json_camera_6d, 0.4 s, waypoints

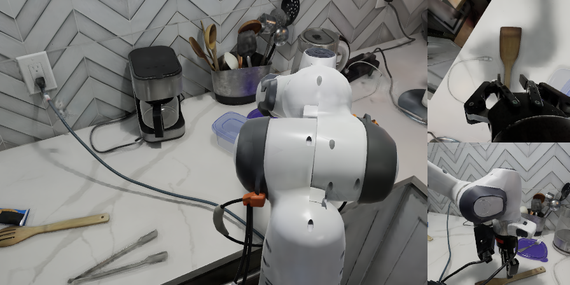R 251 47 1175, 2 74 67, -90 -28 33, 52. Camera 896, 0 -73 -68
{"arm": {"position": [0.251, 0.047, 1.175], "rotation": [-0.431, 0.608, -0.667, -0.902, -0.276, 0.331], "gripper": 0.052}}

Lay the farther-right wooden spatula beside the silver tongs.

{"arm": {"position": [0.258, 0.070, 1.218], "rotation": [-0.434, 0.611, -0.662, -0.901, -0.291, 0.322], "gripper": 0.053}}
